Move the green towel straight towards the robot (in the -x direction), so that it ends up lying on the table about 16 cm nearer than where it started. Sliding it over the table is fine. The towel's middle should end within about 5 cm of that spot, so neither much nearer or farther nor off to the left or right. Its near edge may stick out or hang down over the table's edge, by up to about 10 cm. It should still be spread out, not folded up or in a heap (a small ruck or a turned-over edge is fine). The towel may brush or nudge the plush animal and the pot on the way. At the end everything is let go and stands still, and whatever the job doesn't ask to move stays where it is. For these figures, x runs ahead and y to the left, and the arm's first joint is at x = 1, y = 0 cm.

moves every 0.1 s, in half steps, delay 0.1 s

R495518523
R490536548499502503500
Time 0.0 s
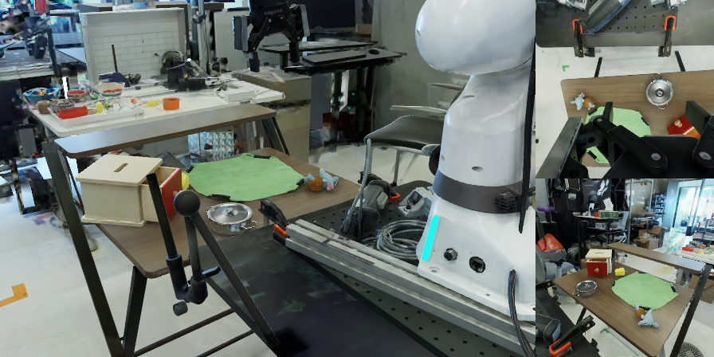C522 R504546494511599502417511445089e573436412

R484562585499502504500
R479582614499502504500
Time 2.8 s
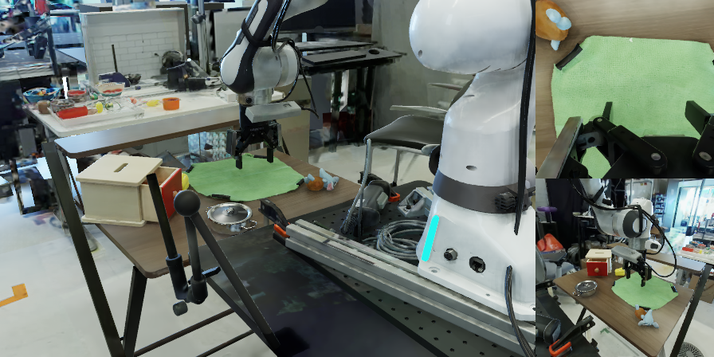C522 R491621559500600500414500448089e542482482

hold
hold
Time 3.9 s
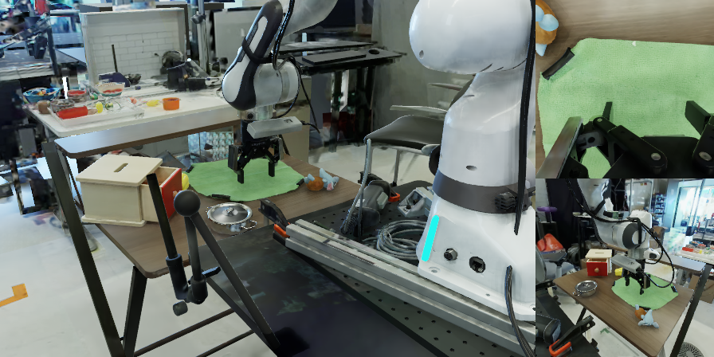C522 R492632558500600499415500448089e541489485

R495518508
R496506499
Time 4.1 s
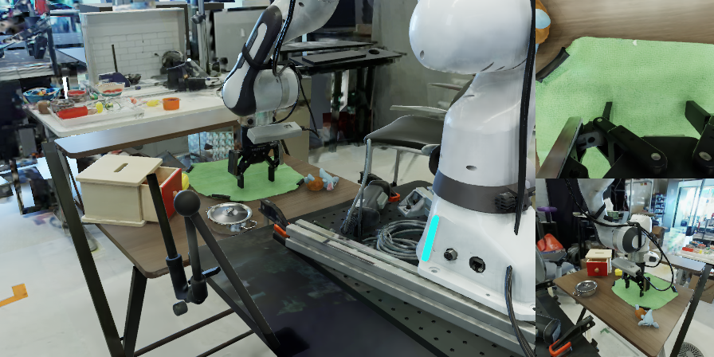C522 R492634559500600499415500448089e540491486

R497502491
R500500466
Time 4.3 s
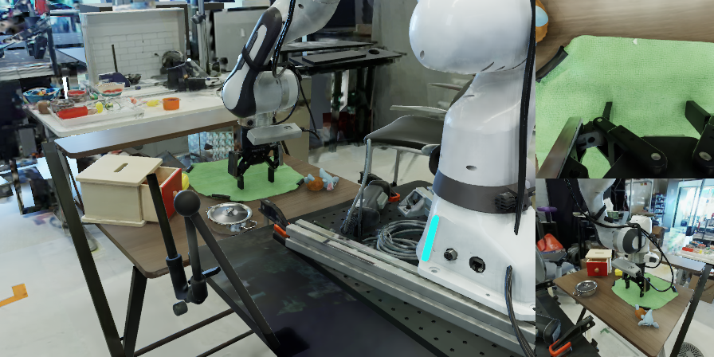C522 R492635559500600499415500448089e540492486

R507500442
R518496415
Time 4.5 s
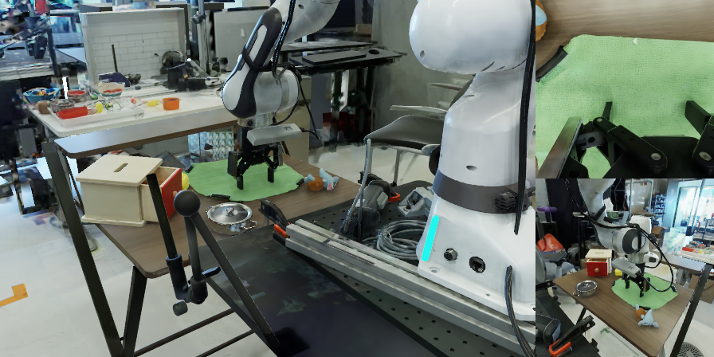C522 R492635559500600500415500448089e540492486

R530496389
R533496397
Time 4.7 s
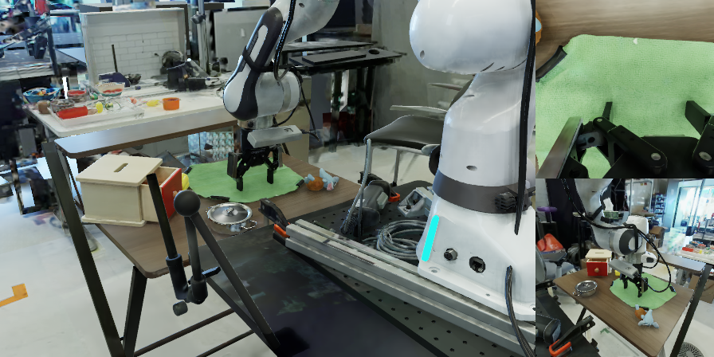C522 R492635555499600501416499447089e540489485

R546496392497506497500
R556496390497506497500
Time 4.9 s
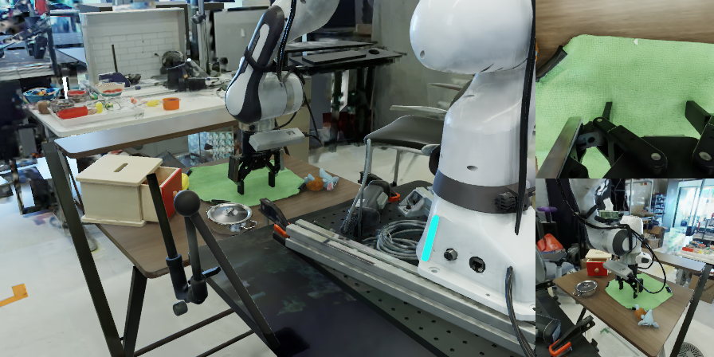C522 R493635550498600501416499446089e540486483

R555496404499506496500
R562496401499506496500
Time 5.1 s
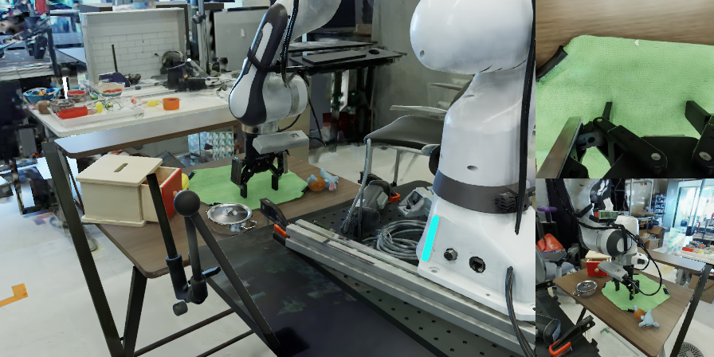C522 R495635544498600501416499446089e540483482

R567496397499506496500
R560494406497506497500
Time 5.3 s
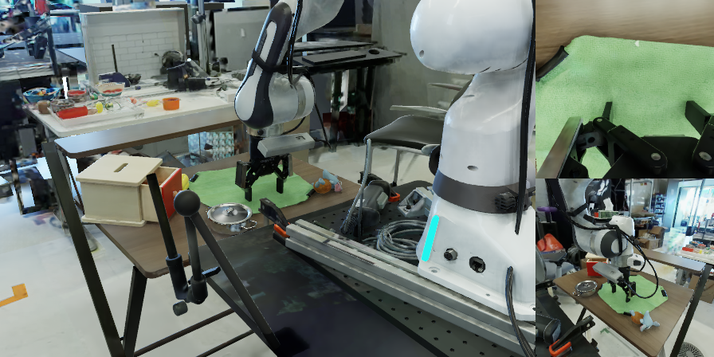C522 R498635540499600501416499446089e541481481

R564494405497506497500
R566494406497506497500
